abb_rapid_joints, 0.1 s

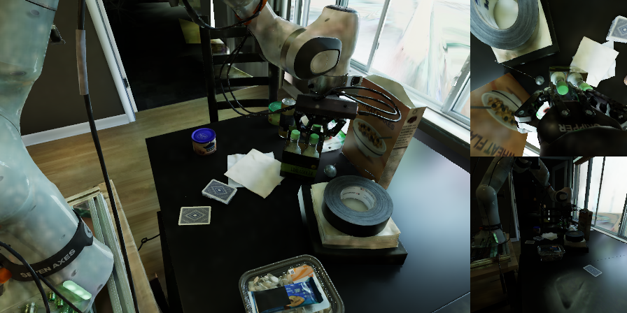R joints 9 35 -8 -102 7 137 -42, 659 23 149, 0 0 -100, -65 76 0, 40. Camera 158 -398 628, 37 66 -65, 86 -51 -3
MoveAbsJ [9.1,35.2,-8.0,-102.2,7.0,137.4,-41.5], vmax, fine, tool0;
g_MoveTo 40.4;

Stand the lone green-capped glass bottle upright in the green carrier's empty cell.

MoveAbsJ [9.4,32.3,-8.3,-102.2,6.4,134.2,-41.2], vmax, fine, tool0;
g_MoveTo 40.2;
